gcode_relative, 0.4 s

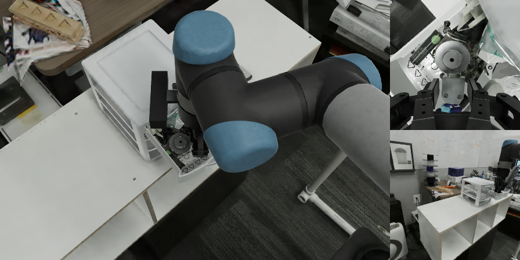R 537 -68 139, -1 1 -100, 76 -65 -1, 36. Camera 316 141 785, 34 -30 -89, -65 -76 1

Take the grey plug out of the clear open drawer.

G91 G1 X0.4 Y-0.1 Z0.9 A-0.1 B-0.4 C0.0 S0.0
